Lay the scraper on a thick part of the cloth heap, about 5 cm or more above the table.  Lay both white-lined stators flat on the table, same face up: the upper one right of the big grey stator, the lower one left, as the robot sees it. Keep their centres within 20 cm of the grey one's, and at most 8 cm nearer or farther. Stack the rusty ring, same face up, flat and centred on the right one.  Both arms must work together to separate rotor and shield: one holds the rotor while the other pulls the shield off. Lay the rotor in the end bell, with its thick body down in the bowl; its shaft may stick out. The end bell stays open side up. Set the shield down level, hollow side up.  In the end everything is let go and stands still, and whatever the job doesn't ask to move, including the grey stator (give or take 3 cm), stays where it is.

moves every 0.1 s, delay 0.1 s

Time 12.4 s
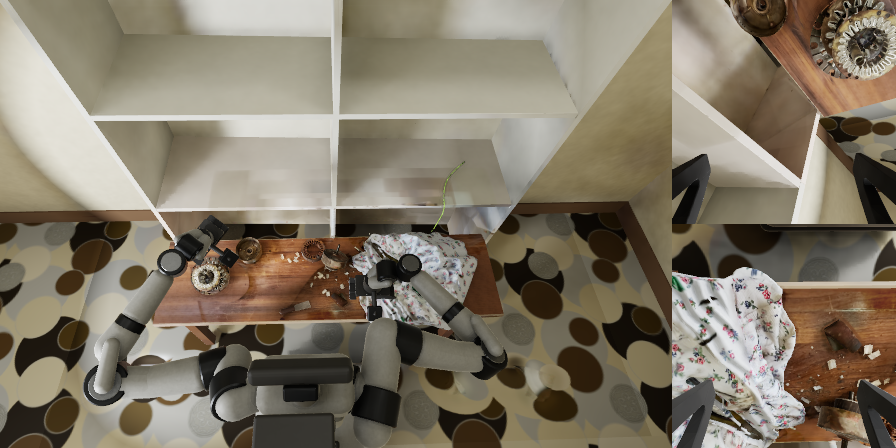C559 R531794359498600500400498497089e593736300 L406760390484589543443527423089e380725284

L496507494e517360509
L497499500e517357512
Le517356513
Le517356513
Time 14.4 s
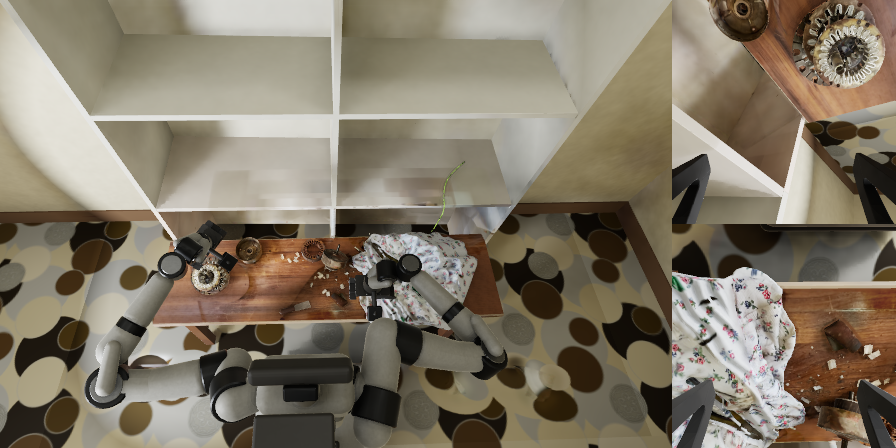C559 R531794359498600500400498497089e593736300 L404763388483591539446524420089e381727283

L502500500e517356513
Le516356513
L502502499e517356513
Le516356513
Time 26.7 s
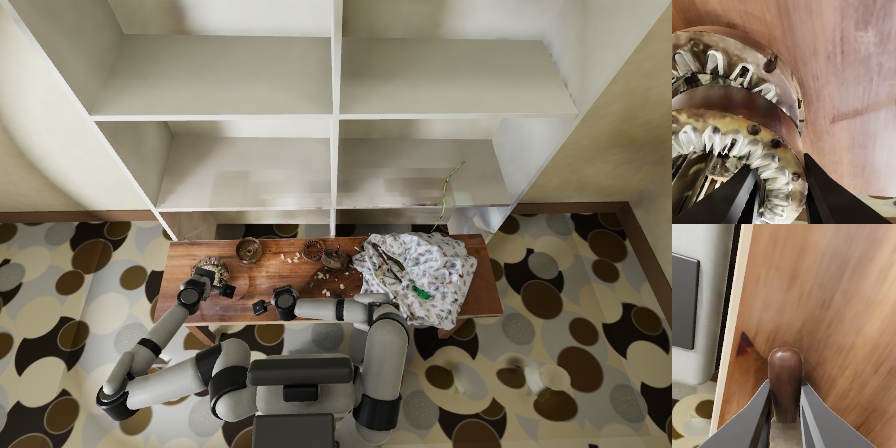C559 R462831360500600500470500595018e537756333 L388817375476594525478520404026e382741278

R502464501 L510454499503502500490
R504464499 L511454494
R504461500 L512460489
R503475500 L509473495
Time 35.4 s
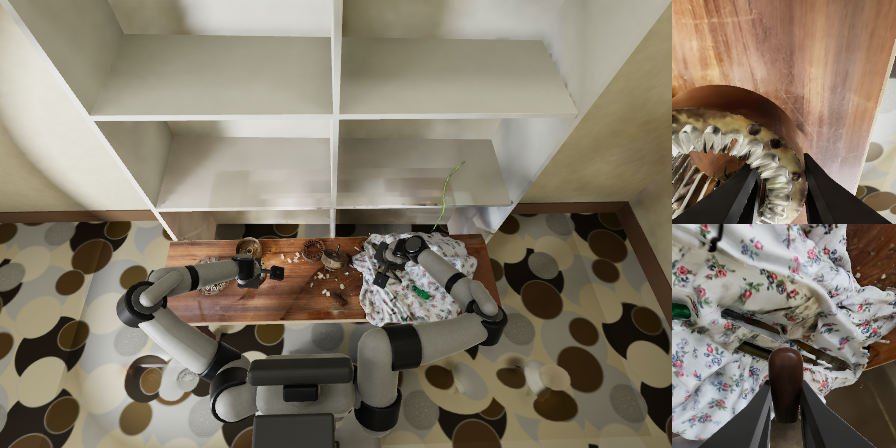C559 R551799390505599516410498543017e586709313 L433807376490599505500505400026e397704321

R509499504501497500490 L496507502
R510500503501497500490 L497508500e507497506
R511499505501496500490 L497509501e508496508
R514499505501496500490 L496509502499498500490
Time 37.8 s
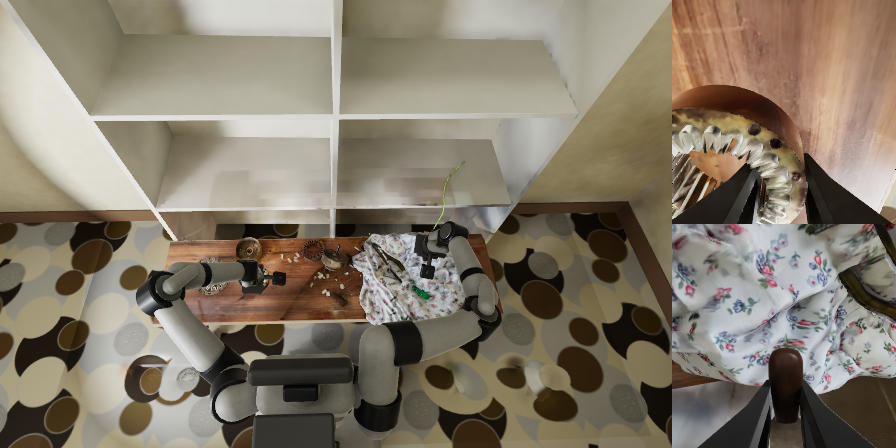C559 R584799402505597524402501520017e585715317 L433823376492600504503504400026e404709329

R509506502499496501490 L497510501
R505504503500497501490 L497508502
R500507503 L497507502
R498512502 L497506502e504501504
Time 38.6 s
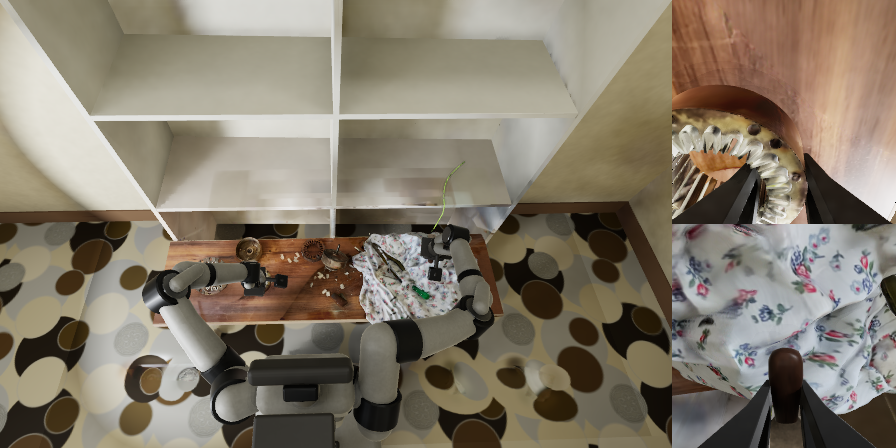C559 R589807403505597523401501515017e583721320 L434827376492600504501505400026e406711331

R496513503 L494510500
R496512502 L494510499
R495507501 L494507499
R496500503 L494504500
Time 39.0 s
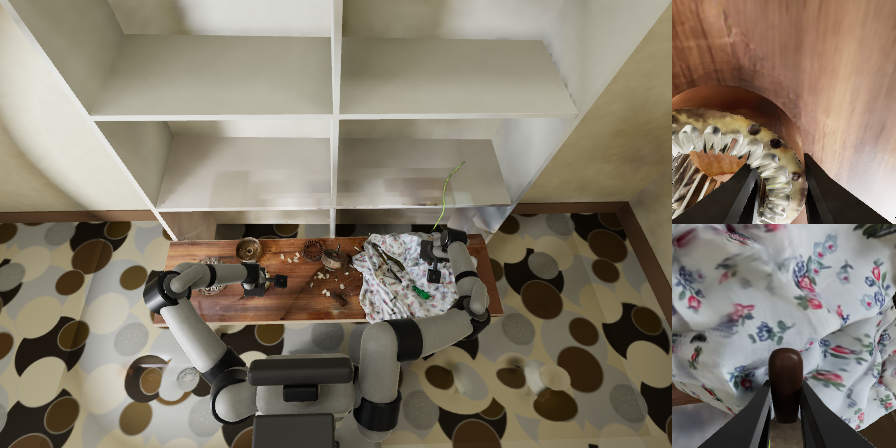C559 R589811402505597523401501515017e583724321 L434829376492600504503505400026e406713331

R497498504501499501517 L494503501499498500521
R497498504501499501517 L494503501499498500521
R496499503501499501516 L496503500499499500519
R497500501 L498505495
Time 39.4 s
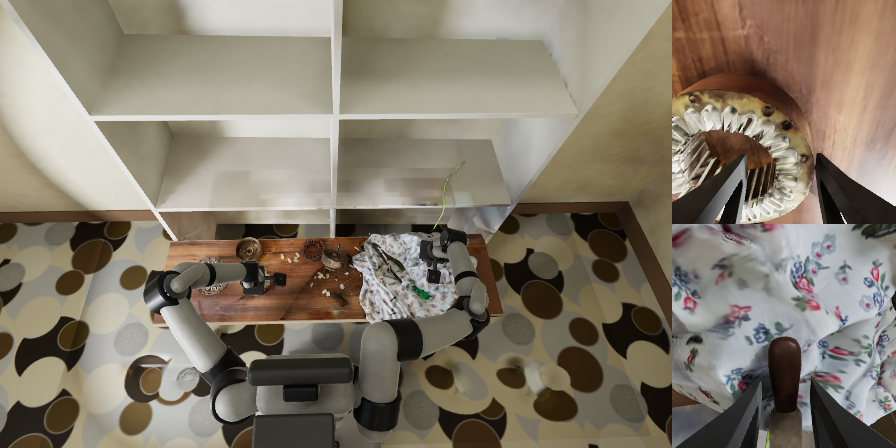C559 R589811403504597523401501515032e583724321 L433828378492600506504506400043e406713331

R497494501 L498502495
R497488500 L499498497
R497484500500501500500 L500496497
R502483498 L500495496
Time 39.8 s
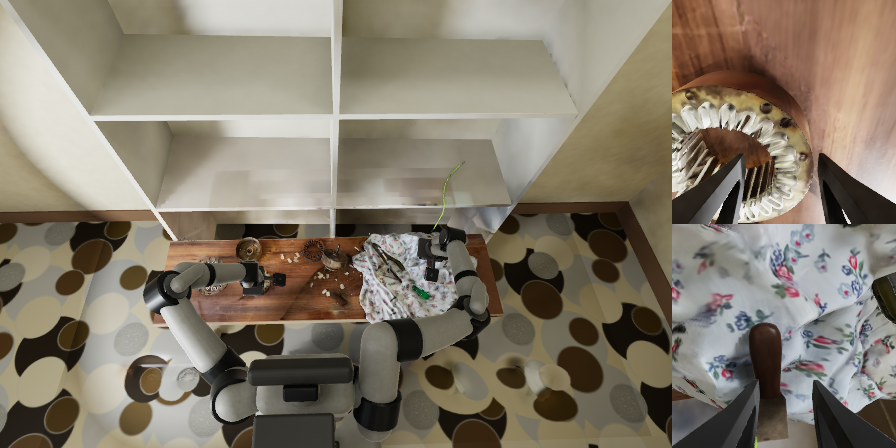C559 R586809404502597525401498514033e583723321 L433828378492600505504505400045e406712331

R503485495 L500495496
R500485496 L500495496
R500486497498501499500 L500496496
R496489496498503500500 L500495496
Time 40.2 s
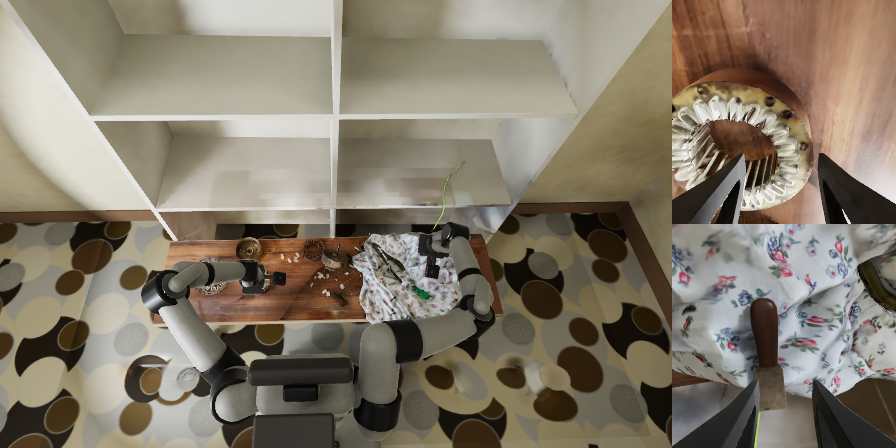C559 R586802404502597525401498516033e584719319 L433826378492600505503506400045e405710330

R492492495498505500500 L499495496
R490494495499506500500 L499494496
R490493497500506500500 L499494495
R491492497499506500500 L499494495
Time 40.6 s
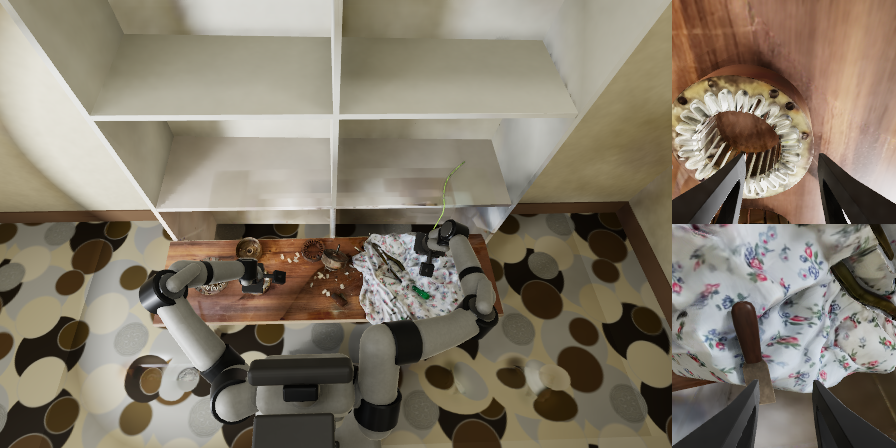C559 R581800403502597523403497522033e584716318 L433823378492600506502506400045e405709330

R493493497499506499500 L498495495
R491495497499506499500 L497495495
R489498496499506500500 L497495494499498501500
R488499496499506500500 L497494494
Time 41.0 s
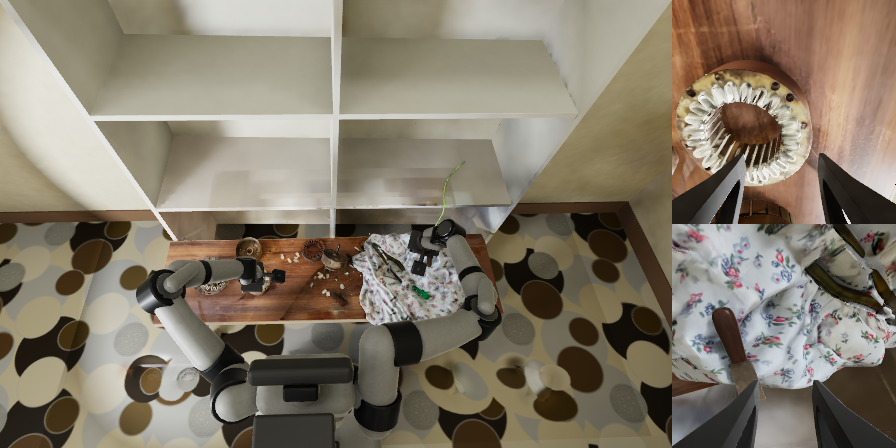C559 R577797402503598522405497530033e585714317 L433821378492600506502506400045e405707329

R489499496499507500500 L498494495
R488499496499507500500 L498493496500498500500
R491499497499506500500e503501496 L497495496
R490500496499506500500e503502496 L497496495
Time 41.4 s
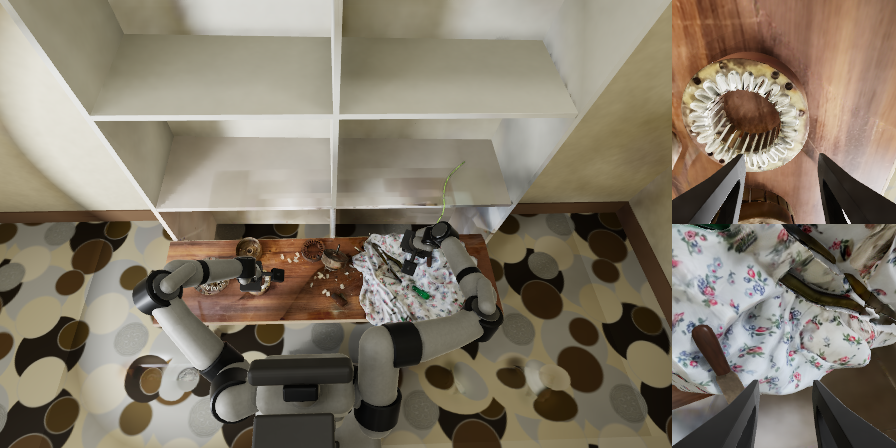C559 R571797402504598521408496539033e585713316 L432818378492599506504507400045e404705328

R490501495499507500500 L496495495500498501500
R488503493498507500500 L496493495
R488502494498506500500 L496494495500497501500
R489501496498506500500 L496494496500497501500
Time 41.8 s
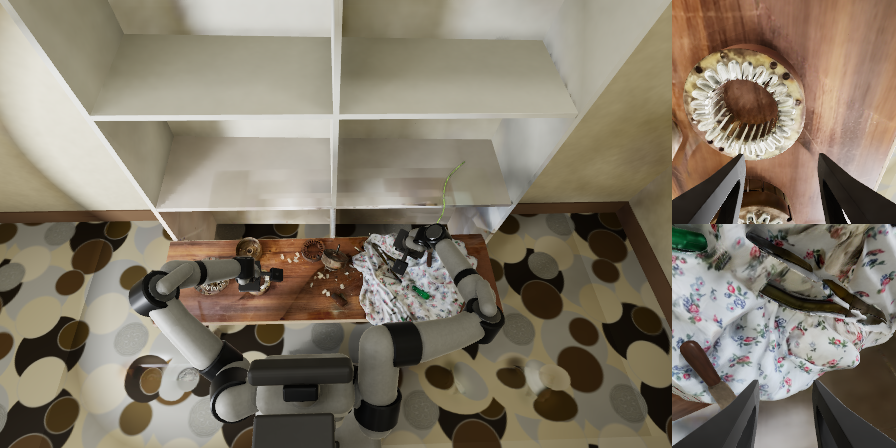C559 R566797401505598520412495547033e586713315 L431816377491599507505507400045e403703327

R488500496499506500500 L497495495
R487500496499507501500 L497495496501498500500
R485500495498506501500 L496495496501497500500
R488500496498507500500 L496495495500497501500
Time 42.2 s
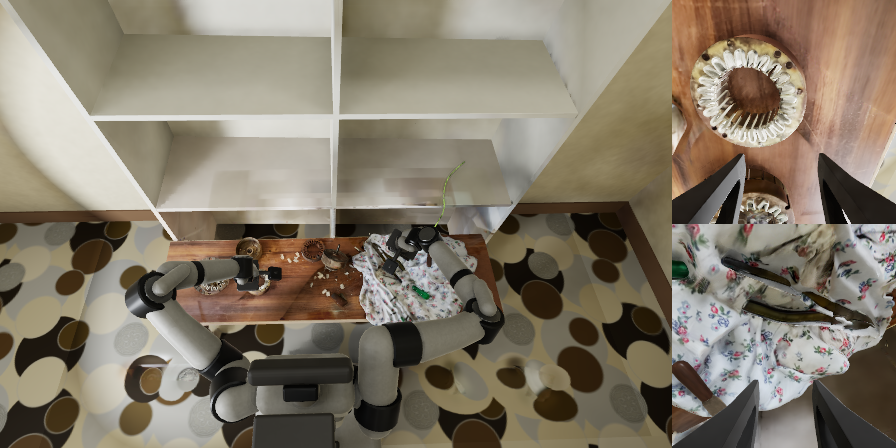C559 R560797400505598518417494555033e586713315 L430813377491599508508509401045e402702325

R486500497499506500500 L496495495500497501500
R486501496499506501500 L496496496
R485501496498506501500 L495497495501497500500
R483501497498506501500 L495497495501497501500
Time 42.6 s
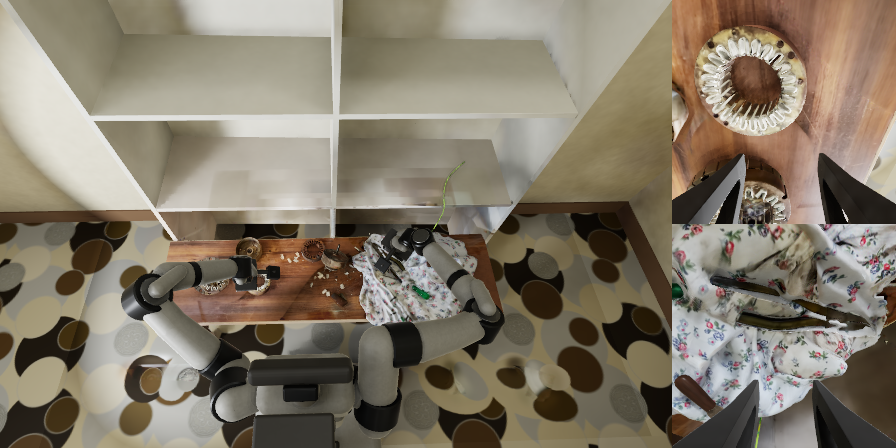C559 R556797399506598517422494563033e585713315 L429811377490599510510511401045e400701324

R481501497499506501500 L495498494500497501500
R482502496499505501500 L496498495500498500500
R484502496498505501500 L495498495501497500500
R484501497498506501500 L495498495501497501500e500495499
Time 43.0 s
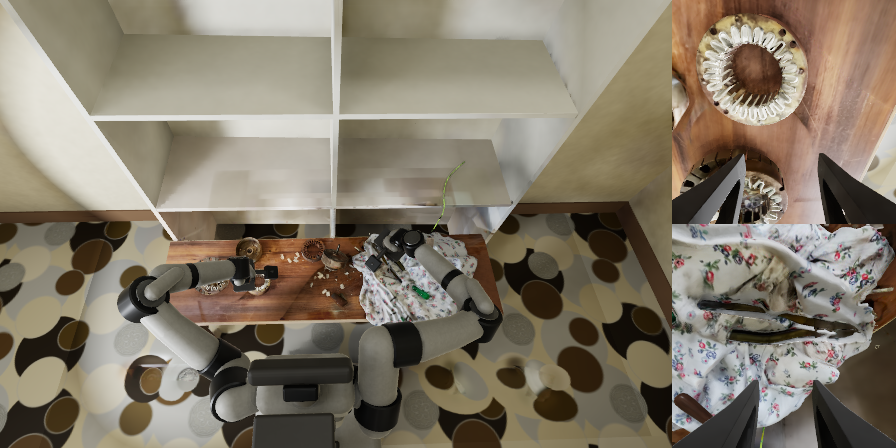C559 R550797399506599515428494570033e585713316 L427810376489599511513513402045e399700322

R482501498498506501500 L495499495501497501500e501495500
R481502497498506501500 L496499496501497501500
R483502497498505501500 L498499495
R483502496498505501500 L496500494500497500500
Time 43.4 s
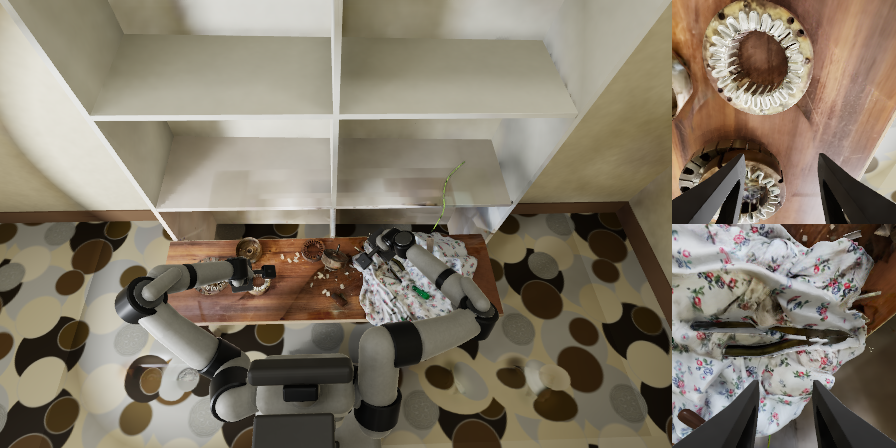C559 R545797399507599514435494576033e584715318 L426809376488598514517515403045e399699321

R483502497499506501500 L495499494501497500500
R481502497498506501500e497510505 L494500494501497501500
R481503497498505501500e497511505 L496500494501497501500e500496499
R483504497498505501500 L496500495500497501500e501496500
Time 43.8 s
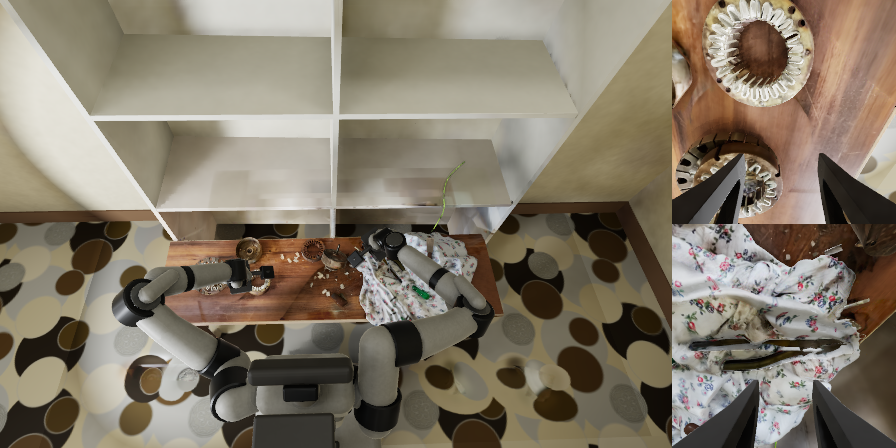C559 R539797399507599512442494581033e582717320 L424808375487598516520518404045e397699320

R484504497498505501500 L496499495500498500500
R483503498498506501500 L496499495501498500500
R481504497498506502500 L496500495501497501500
R481504496498505502500 L495500496501497501500
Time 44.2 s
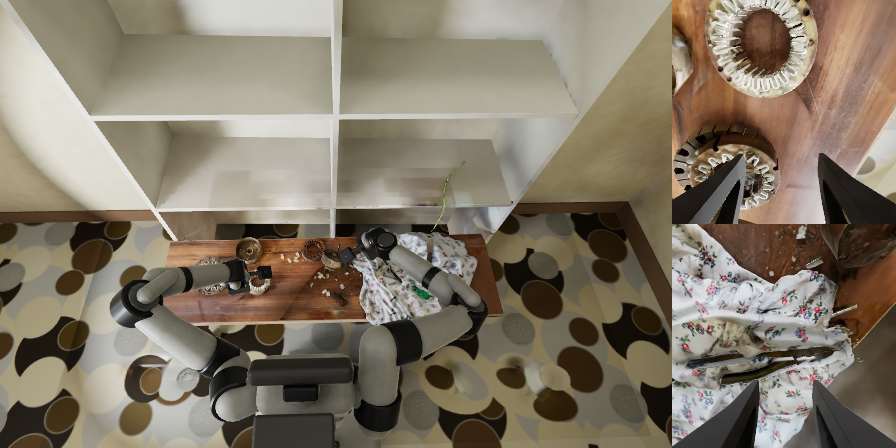C559 R533797400507599511450493586033e580720322 L422808374486598517523520405045e397698319

R481504496498505501500 L496501495501497500500
R481504496498506501500 L496501494
R484504496498504501500 L496501494500498500500e500497499
R485504497498504501507 L495500496500498501500e501497500
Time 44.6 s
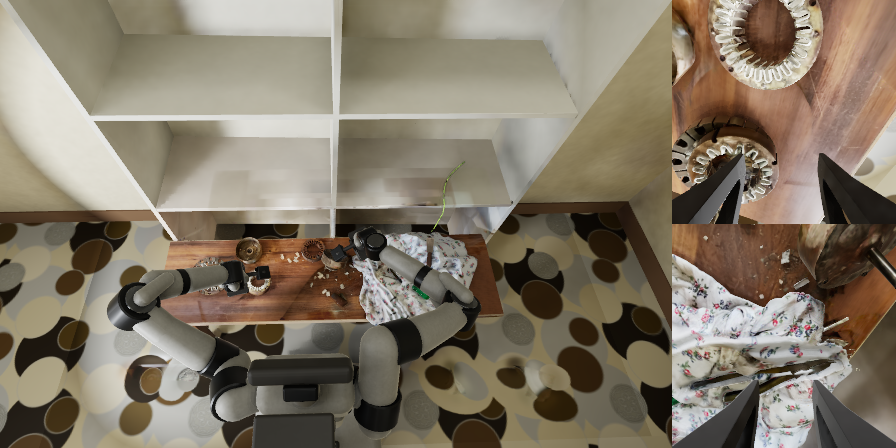C559 R527798400506599510458493590033e577723325 L421808374485597519526522406045e396699318

R486505497498505501507 L497500497501498501500
R483505498498505501505 L497501496501497500500
R484505498498505501500 L497501494500497500500
R484505499498506500500 L495501493500497500500
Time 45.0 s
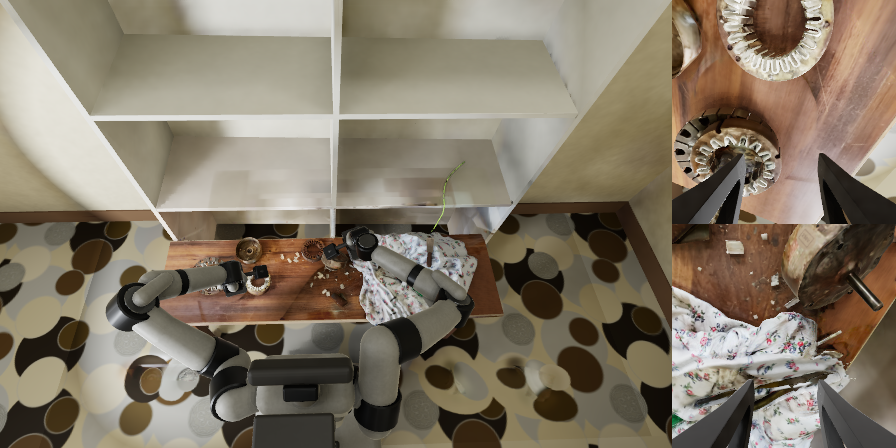C559 R521799400504600509465493593040e574725328 L419807374484596521528525407045e395698317

R484505498498506500500 L495502493500497501500
R487505498498504501500 L496501495
R488504499498504501500 L497502496500498500500
R489505500498506500500 L496502496501497500500
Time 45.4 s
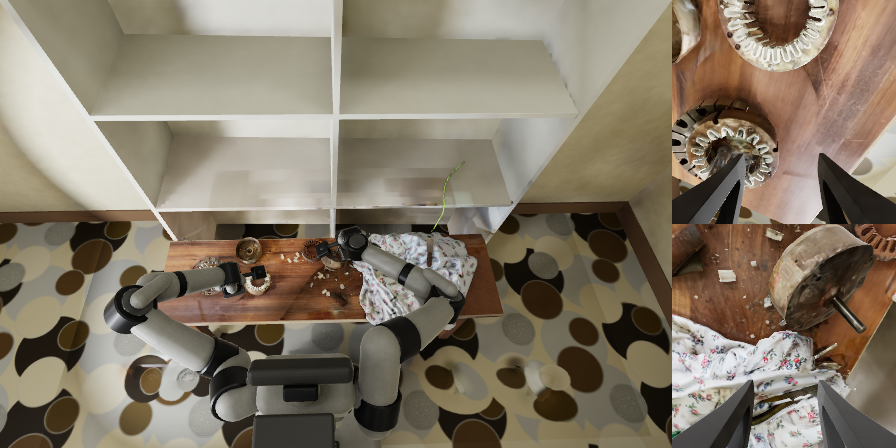C559 R516800400504600507472494596040e570728331 L417807373483596522531526409045e394699316

R485504500498506501500 L494502495501497500500
R482504499498505501500 L495503494500497500500e499499499
R484505499498506501500e486501510 L495503495500498501500e500499500
R484505499498506500500e486500510 L496501498501498501500
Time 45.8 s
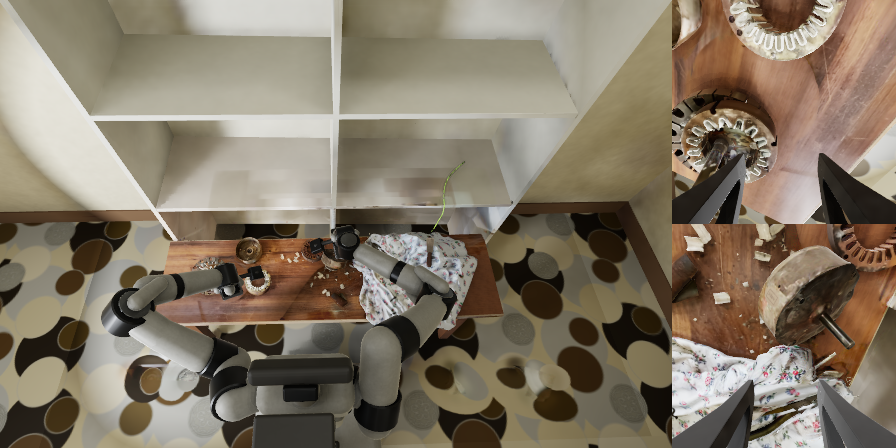C559 R511801401503600505480496598040e566730334 L415807372482596523535528410045e393700315

R487502500499504501500 L497501498
R485501502500504501505 L497502496500498500500
R487503502500505501504 L495502496500497500500
R485504503499505501500 L495502496501497500500
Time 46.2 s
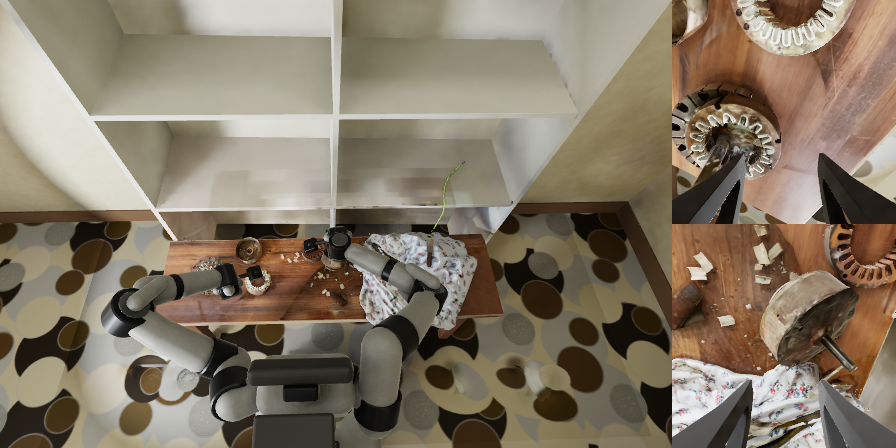C559 R506802400503600503488498599042e561731336 L414807373481595525535530412045e393700315

R484504502499505501500 L494503496501497500500
R484505502499506501500 L494503496500497500500
R483504502499506501500 L494503496500497501500
R487503502499504501500e487499506 L495502496
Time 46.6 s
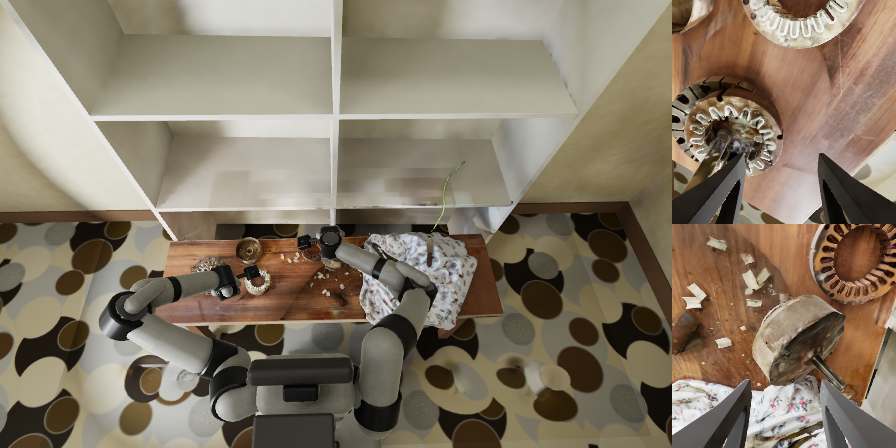C559 R500804402502600502496498600043e556733339 L412807373480594526538532413045e391701313

R489505503499503501500e487499506 L495503497500498500500
R490506504500504500500 L494503497500498500500
R487508504500504500500 L494503498501497500500
R484508504500503501500 L494502500e494509495
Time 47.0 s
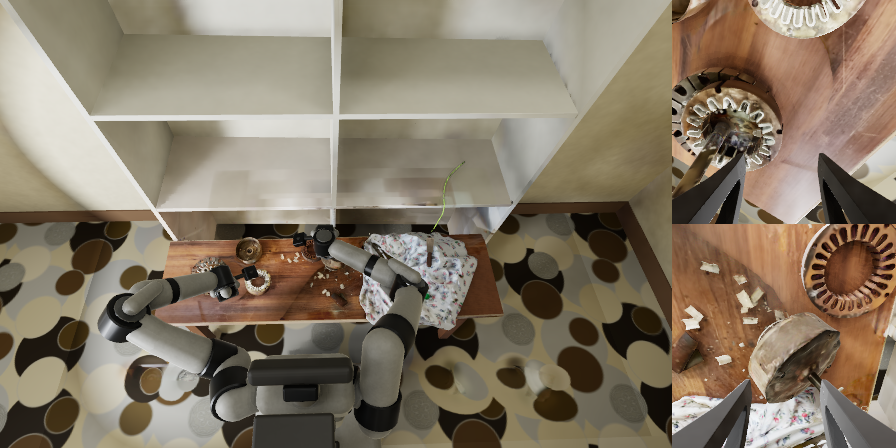C559 R496805403501600501502499600043e550734341 L410808372479594527540533415045e391702312

R486509504499504501500 L493503499501498501500
R487509505499504501500 L493504499500498501500
R487507505500504501500 L495503500501498501500
R490506503 L495501501
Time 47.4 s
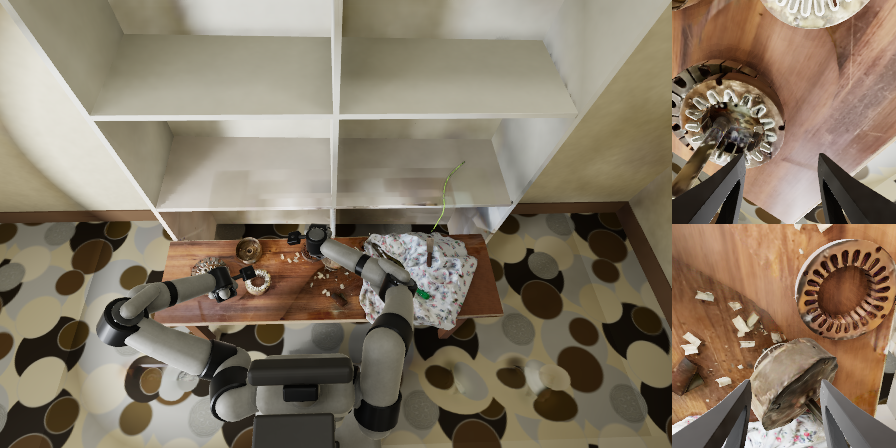C559 R491809405501600500507500600043e544736342 L408809372478593528542535416045e389704311

R493506503 L496502499500498500505
R495507505500502500500 L496502499500498500505
R493508505 L495503500
R491508503 L495503499e496509495
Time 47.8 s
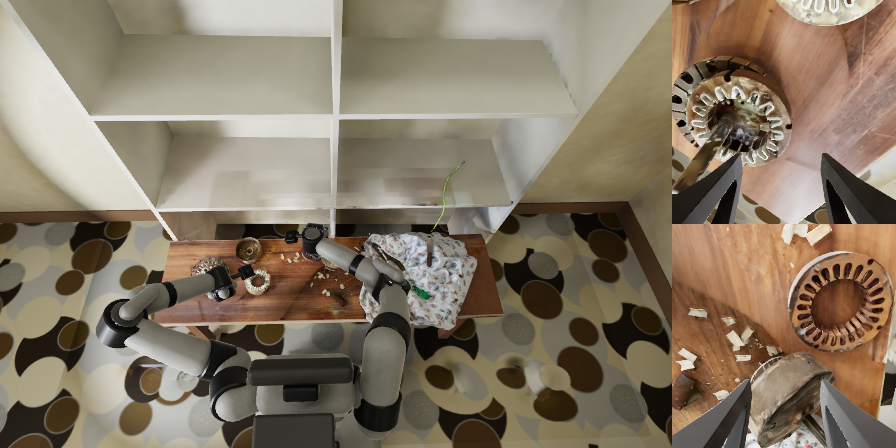C559 R488811406500600500511500599043e540738343 L407809373477593529544536418049e389705310

R492507503 L495503499500498501500e495509495
R494507503500500500500 L497503498
R495506503 L497503499
R494505503500501501500 L497502499
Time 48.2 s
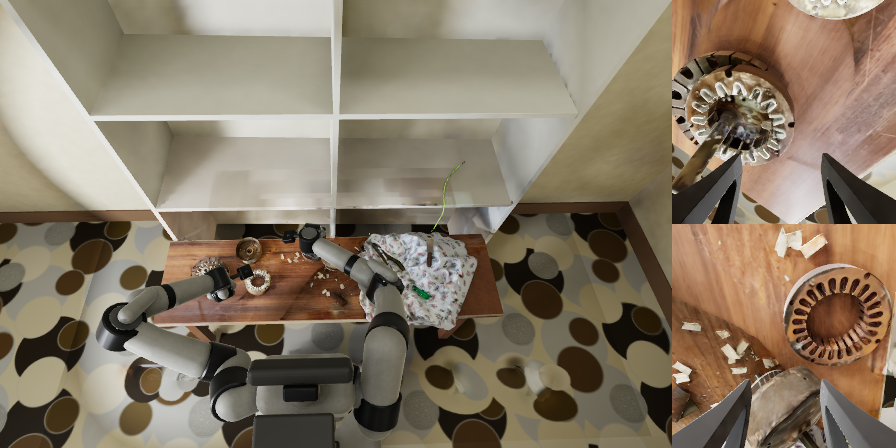C559 R486813408501600500511500599043e536739343 L406809373476593529544537418049e388707309

R495504503 L496502499500499500500
R496505503 L497502498
R496505502 L497502498
R496504502 L498502499500499500500
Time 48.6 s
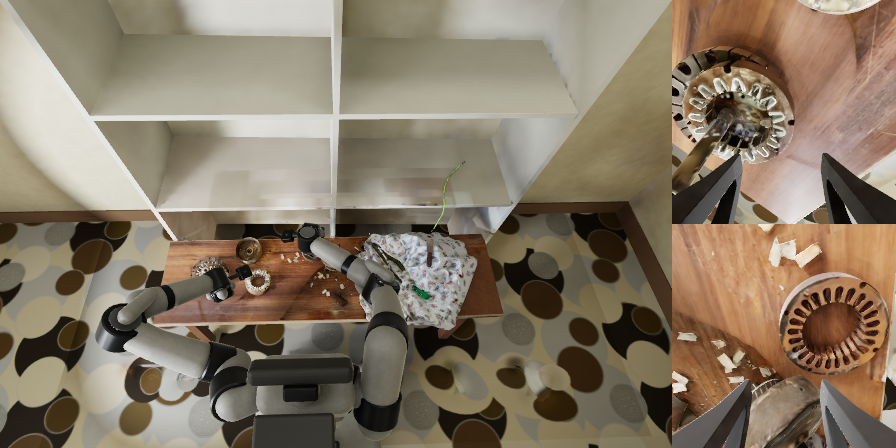C559 R485815409500600499513501599043e534740343 L405810373476593529545537419049e387708309

R496504502 L497502499
R496504502500500500500 L497501500
R496505502 L497502500501499501500e497507496
R495504502 L497502500e497507496
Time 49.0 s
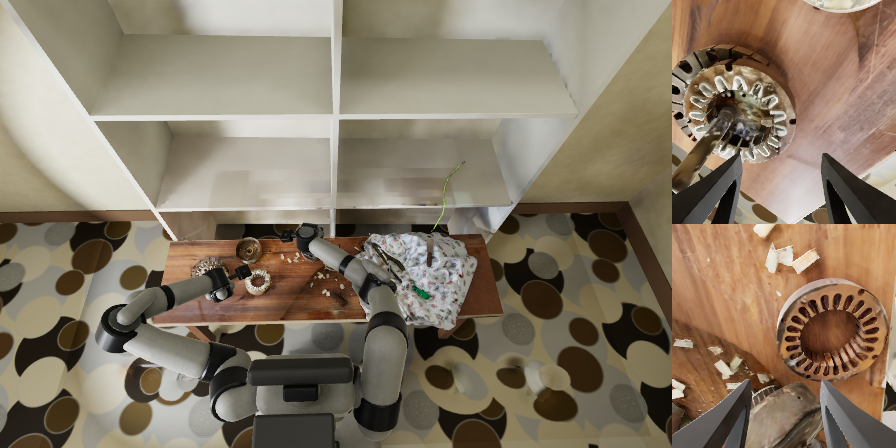C559 R484816410500600499513501599043e531740344 L404810373476592529546538419049e387708308

R495504502500500501500 L497502499
R495504502 L497501499
R496504502 L497501500
R498503501 L497501499
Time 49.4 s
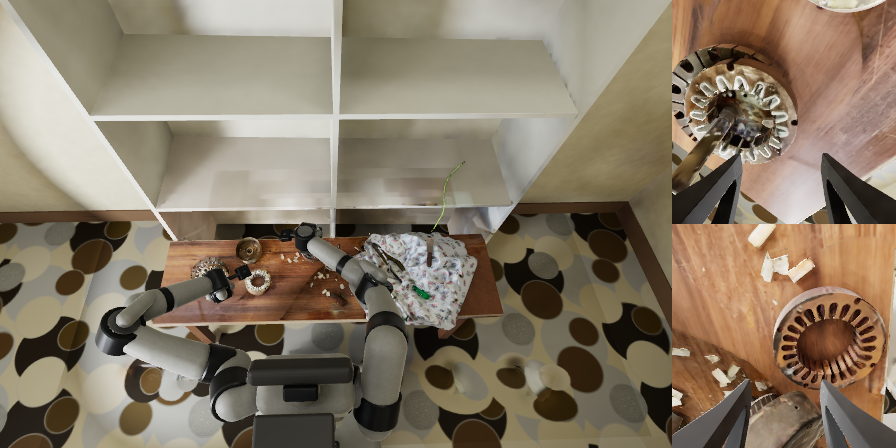C559 R483817410499600499514501599043e529741344 L404810373476592530546539420049e387710308

R498502500 L497501499
L498501498
L499501498
L499501499
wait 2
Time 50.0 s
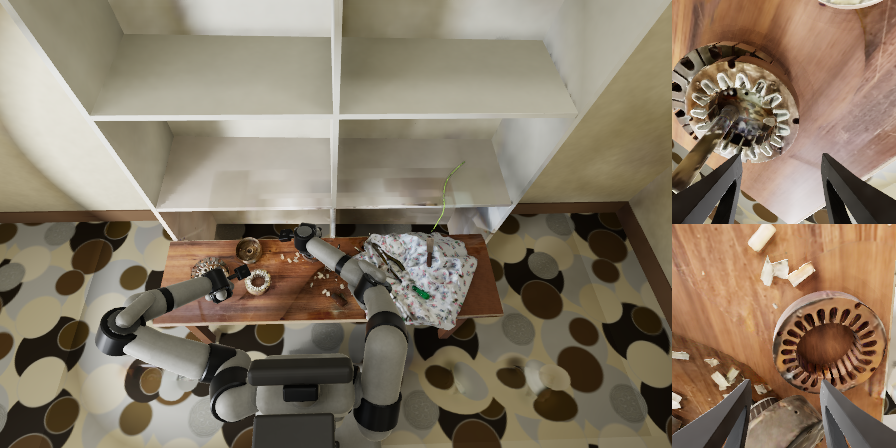C559 R482818410499600499514501599043e529741344 L404810373475592530546539420049e386710307

hold
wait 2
R501505500 L499506501
R501510500 L498512503500499499500
R501514499 L498515504
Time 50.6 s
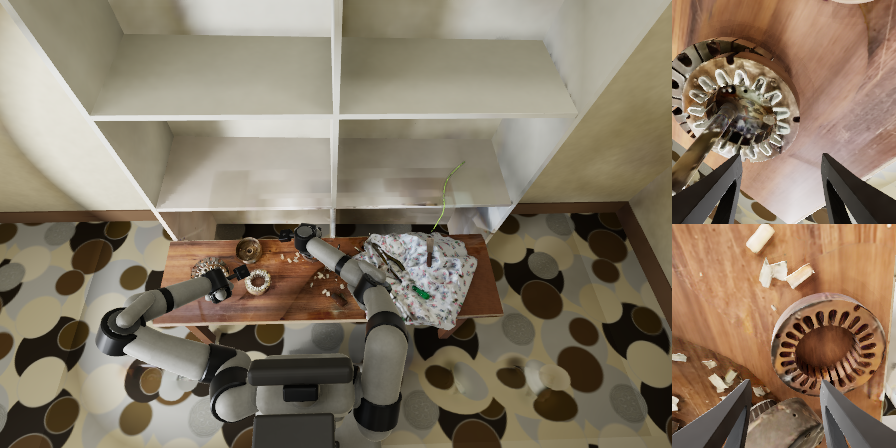C559 R482819411499600500514500599043e528741343 L402812373474592530547538421049e386711308

R500514499 L500514505
R498513500 L501514505
R499513500 L501514506
R499511499 L501512505
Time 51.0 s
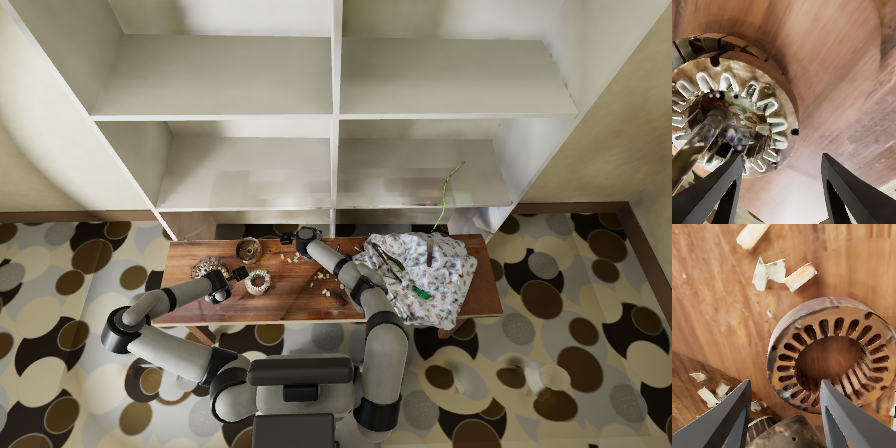C559 R482824411499600500514501599043e526743343 L401818374475592529548538421049e387714310

R499511499 L500512505
R499511500 L501512507e508500512
R499513499 L500513507e509499514
R499513498 L499514504
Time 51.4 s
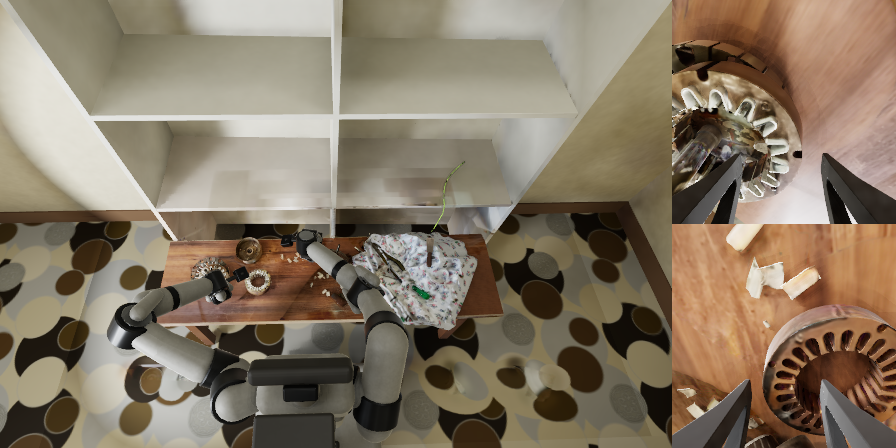C559 R483829411499600500514500599043e524745342 L400822376475592530547539421049e389716313

R499513499 L499515504
R498509499 L501512501
R498503499500501500460 L503504504500500499460e507495509
R498500500500500500460 L502497507501501499460e508490510
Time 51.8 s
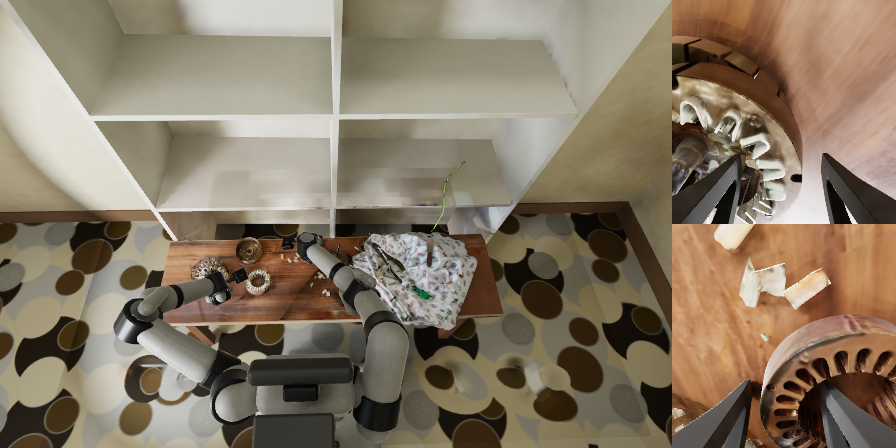C559 R483833411499600499514501599036e521746342 L398827377474592529547538421043e391717316

R500500500500500500471 L500497505500500499464
R501500500500500500478 L502498503500500499473
R501500500500500499478 L501498502501500499473
R501500500500501500478 L501498502501500499473
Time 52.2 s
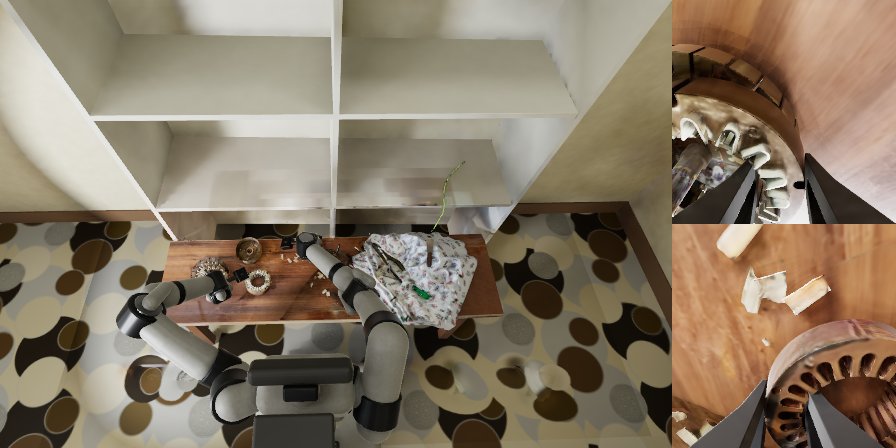C559 R482833411499600500514501599023e521746342 L398827378475592529547538420028e393715318

R500491501 L498489504e503486503
R499484501 L495481505e503478502
R497474504 L498465504
R495467509 L506454506504501500490
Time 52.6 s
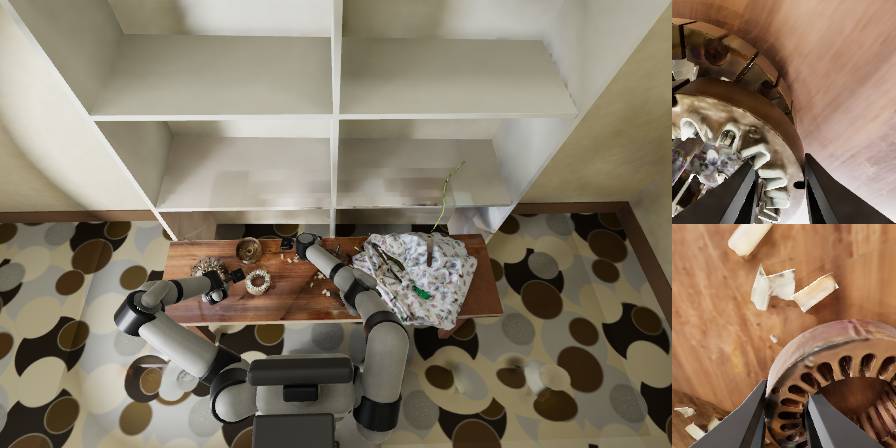C559 R482832410499600499515501599023e522746342 L396825375475593526548535420028e393711318

R494464510 L508448504504501500490
R493463509 L505448501503500501490
R493463507 L507448500503500501490
R493463508 L509447501504501500490e496470477
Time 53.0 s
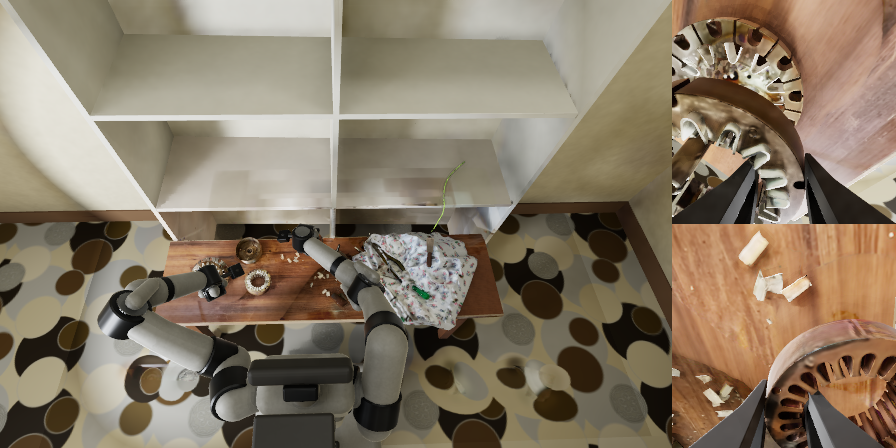C559 R480820412499600499515501599023e524741344 L399809373475593526548535419028e392699313

R496475507 L505464504504501500490e496482483
R498487504 L502481508504501501490
R499496501 L500493507503501501490
R499496501 L500494506
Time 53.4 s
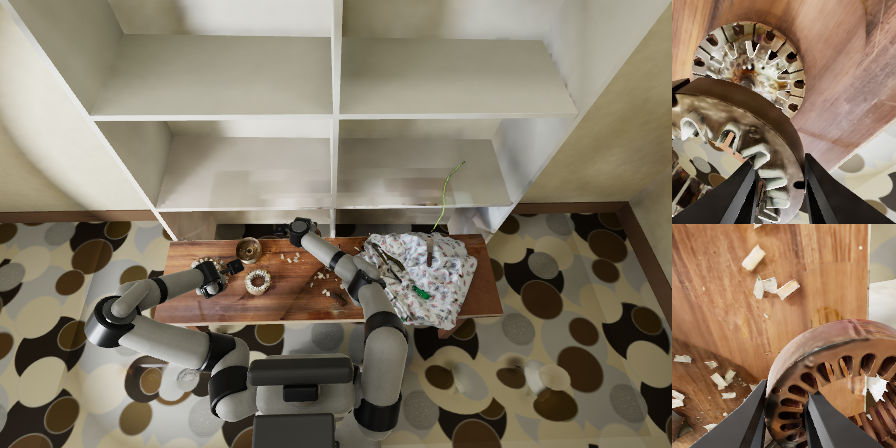C559 R479813413499600500514500599023e524738345 L401799372476593527549536420028e391693308

R499496501 L500494506
R499496501 L500494506
R499496501 L500494506
R499497501 L500495505
R499498501 L501497504
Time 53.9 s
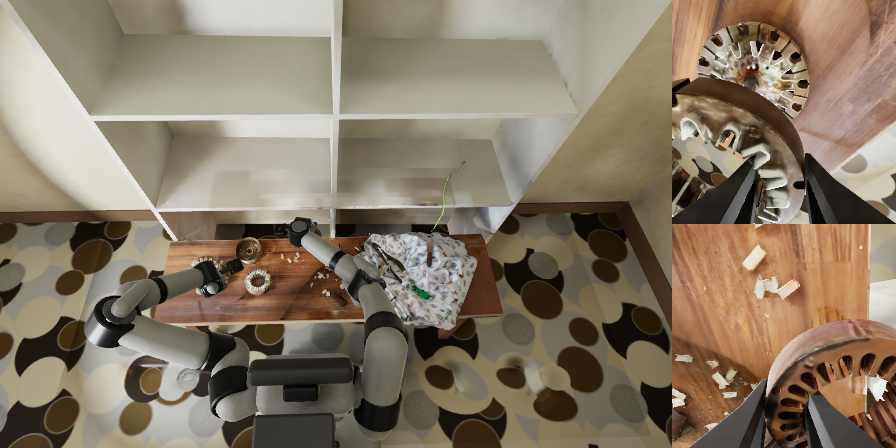C559 R478813413499600500514500599023e524738345 L400799373476593528548537420028e391692308

L501498502
hold
hold
hold
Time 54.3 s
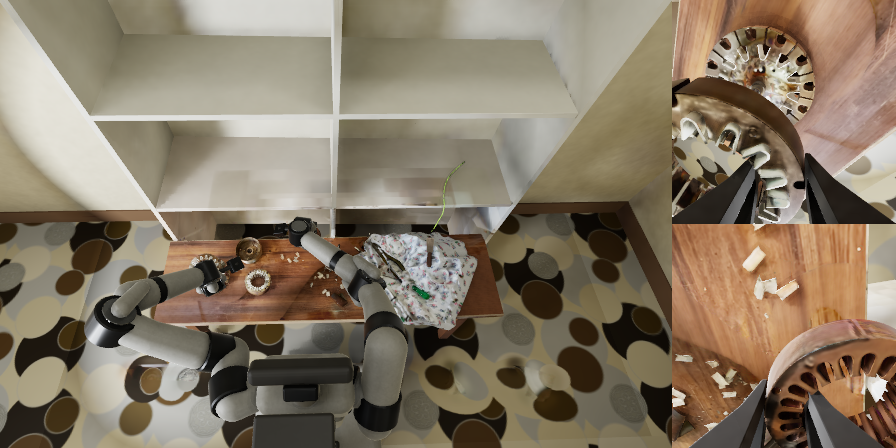C559 R478812413499600500514500599023e525737345 L401798374476592530547538421028e391692308

R496500496500497500490 L493501499498501500490
R491500492500494500490 L488501498498503499490
R487500490500492501490 L486500499498503498490
R487500491500493501490 L487497503499503498490
R489500492500494501490 L489496505500503498490
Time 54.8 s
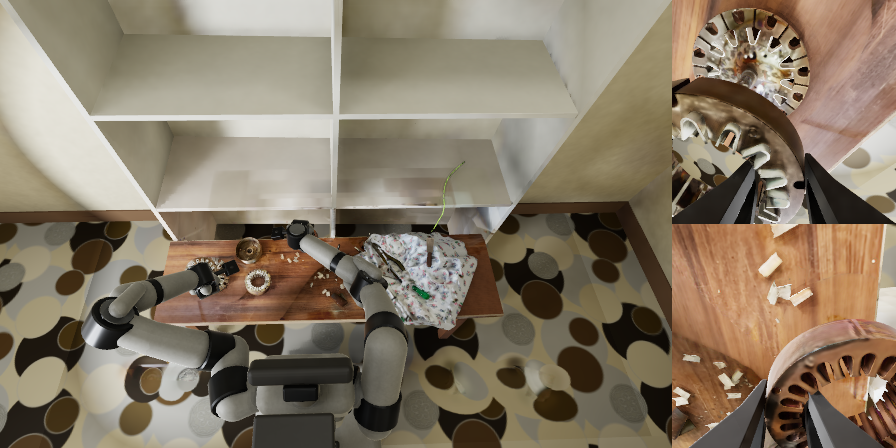C559 R476812410499600500508500600023e526738345 L397799371478594527545534418028e391690306

R490501491500493501490 L486497503499503499490
R489501491500492501490 L487498501498503499490
R488502490500493501490 L485497502498503499490
R487501489500493501490 L484497503499503499490
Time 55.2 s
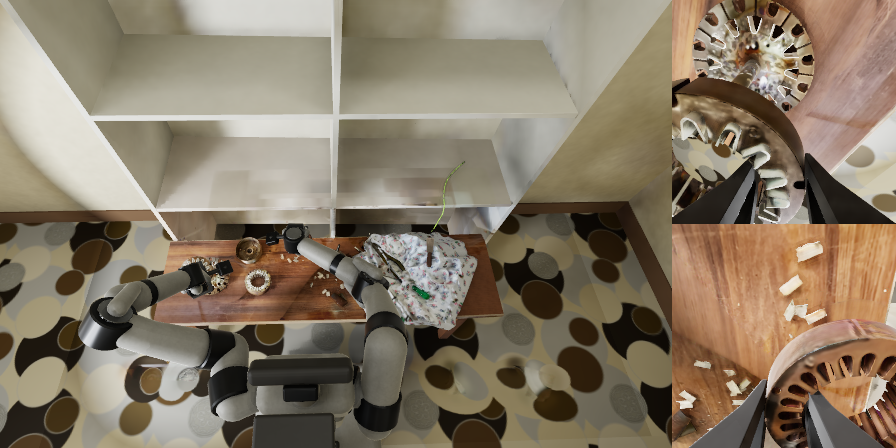C559 R472812407499600501499499600023e527738344 L392799371481595526542532415028e392687305

R487501490500493501490 L485497502499503499490
R487501490500492501490 L485497501498503499490
R487501490500492502490 L485498501498503499490
R486501489500492502490 L483497502499503499490
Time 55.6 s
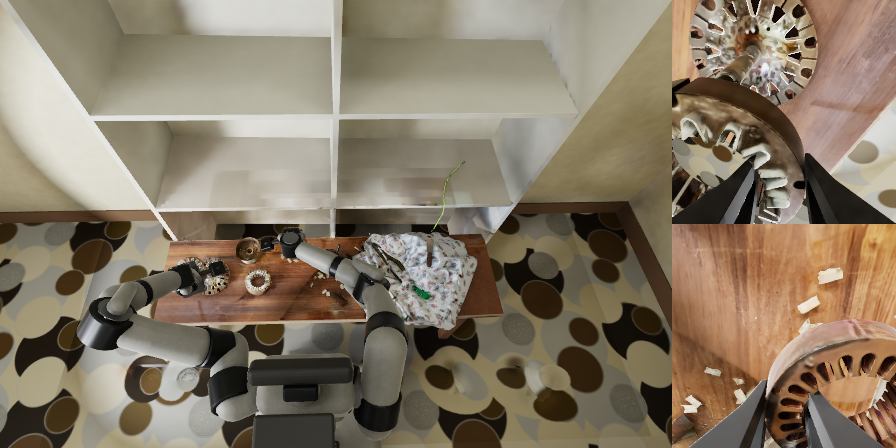C559 R467812403498600501490499599023e527739344 L387798371483596524539529412028e393685305

R487501489500492501490 L483498501498503499490e505493502
R488502490500493501490 L485498500498503499490e505494503
R488501490500493501490 L484498501498503499490
R487501490500493501490 L484500498497503498490
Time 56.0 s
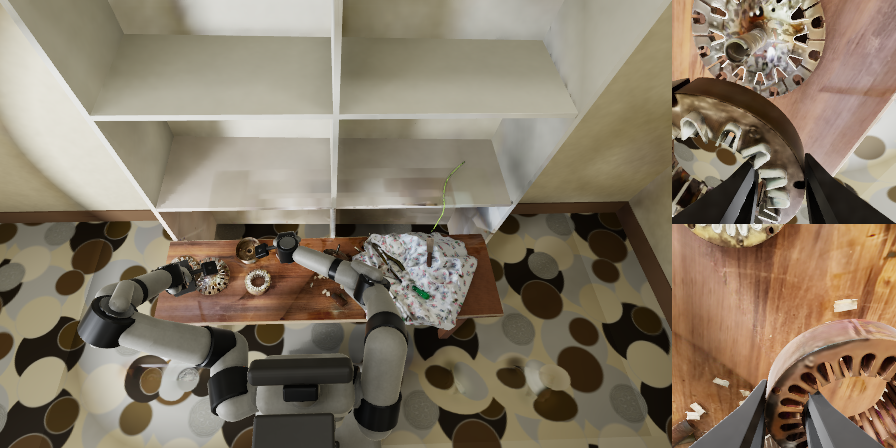C559 R463812399497600501480499598023e528739344 L381798371486596523535527410028e394683305

R486501489500492501490 L483499499498503499490
R487500490500492502490 L484498500498503499490
R486500490500492502490 L485498499498502499490
R487501490500493501490 L484499499498503499490
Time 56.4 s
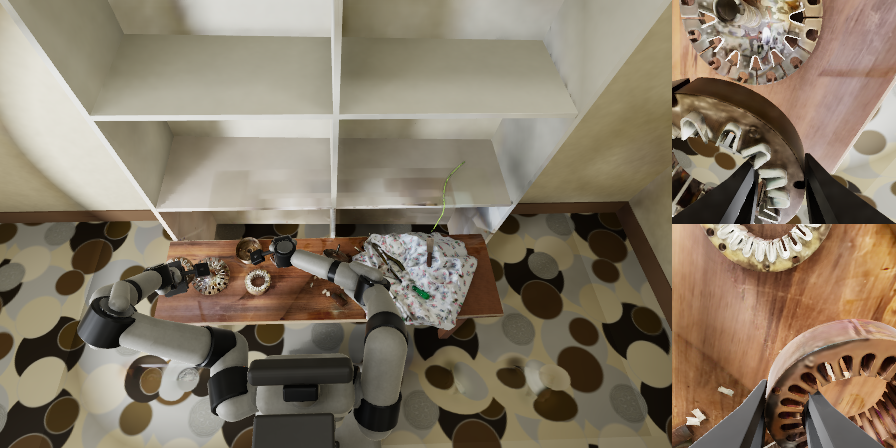C559 R459812395496600500471498596023e528739343 L376798370489597521532523408028e394683305

R487502489500493501490 L484500499497503499490
R484500488500491502490 L483501499497503499490
R482498488500491502490 L484502498497503498490
R484499489500492502490 L486503496497503498490
